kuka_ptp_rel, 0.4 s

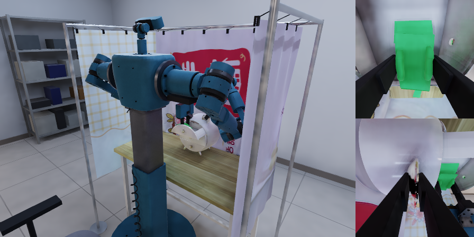R joints 146 -94 49 87 58 -101 -26, 464 -80 270, 0 53 -85, -100 0 0, 12. L joints 35 112 -29 -84 -47 120 5, 355 21 221, 0 -3 -100, -100 -1 0, 49. Camera -692 -782 750, 72 60 -34, 64 -77 0

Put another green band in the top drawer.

R: GRIP(7.9)
L: PTP_REL {A1 -2.00, A2 -2.16, A3 3.39, A4 -0.60, A5 -4.14, A6 -5.18, A7 -2.84}
L: GRIP(44.0)
